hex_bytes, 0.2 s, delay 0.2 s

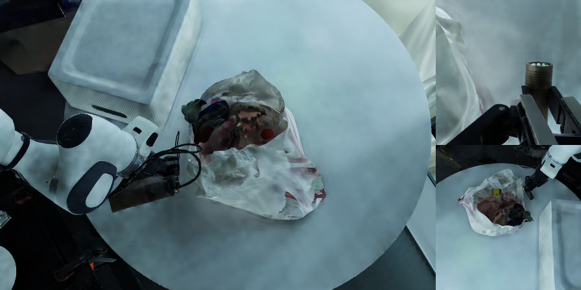R -120 960 193, 38 93 -5, -91 36 -19, 25. Camera 1014, 0 96 28, 100 0 0

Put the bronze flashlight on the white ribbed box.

8018028057FD8067FDFFF
